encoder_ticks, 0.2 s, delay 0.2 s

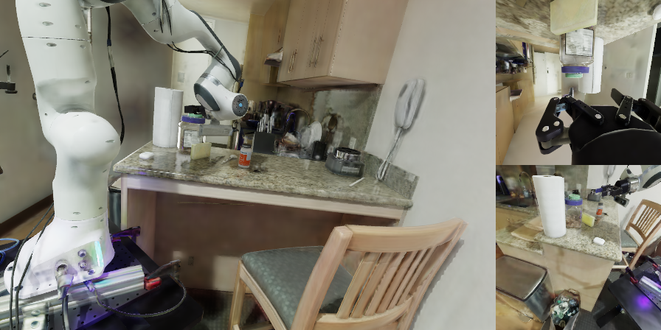R joints -1 -9 1 -139 91 109 -130, 511 224 215, 27 94 -20, -96 27 0, 87. Camera -199 -658 336, 75 60 -28, 65 -75 15
2039,1945,2054,462,3082,3286,564,87

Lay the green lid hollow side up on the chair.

2063,2069,2079,579,3106,3315,558,87
